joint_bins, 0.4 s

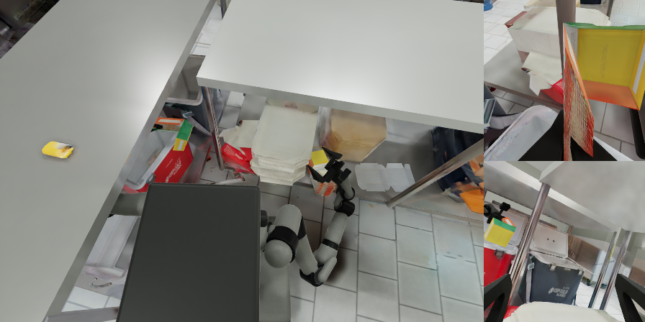R joints 38 32 53 -130 70 -11 -78, 312 -311 578, 47 76 44, 71 -63 32, 89. L joints -30 85 -20 -84 65 -11 -91, 458 346 577, 17 -91 -38, -99 -16 -5, 1. Camera -170 -43 1449, 47 3 -88, 3 -100 -2

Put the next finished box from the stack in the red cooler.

128 128 128 128 128 128 128 255 154 149 152 173 159 64 128 0
